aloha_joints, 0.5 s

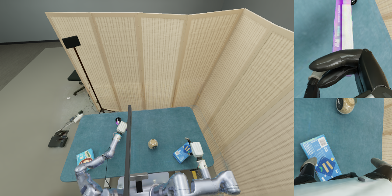R joints -2 -63 3 -94 -95 95 -2, 300 -400 236, 50 36 -79, 83 7 55, 104, tips 1 72 132, -8 165 132, -17 81 89, -32 82 77, -48 77 69. L joints -38 -100 -47 -80 67 37 81, 557 144 182, 44 -9 -90, 74 -52 41, 35, tips 10 93 118, 30 128 141, 39 79 103, 47 80 80, 66 76 77. Camera -76 -56 1246, 69 -4 -73, -7 -100 -2
[-0.660, -1.743, -0.818, -1.402, 1.177, 0.654, 1.415, 0.34, 0.010, 0.093, 0.118, 0.030, 0.128, 0.141, 0.039, 0.079, 0.103, 0.047, 0.080, 0.080, 0.066, 0.076, 0.077, -0.028, -1.104, 0.047, -1.641, -1.657, 1.651, -0.033, 1.00, 0.001, 0.072, 0.132, -0.008, 0.165, 0.132, -0.017, 0.081, 0.089, -0.032, 0.082, 0.077, -0.048, 0.077, 0.069]

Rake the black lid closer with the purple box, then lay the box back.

[-0.847, -1.757, -0.951, -1.057, 1.119, 0.547, 1.157, 0.00, 0.010, 0.092, 0.118, 0.030, 0.128, 0.141, 0.039, 0.079, 0.103, 0.047, 0.080, 0.080, 0.066, 0.076, 0.077, -0.028, -1.104, 0.047, -1.641, -1.657, 1.651, -0.033, 1.00, 0.001, 0.072, 0.132, -0.008, 0.165, 0.132, -0.017, 0.081, 0.089, -0.032, 0.082, 0.077, -0.048, 0.077, 0.069]
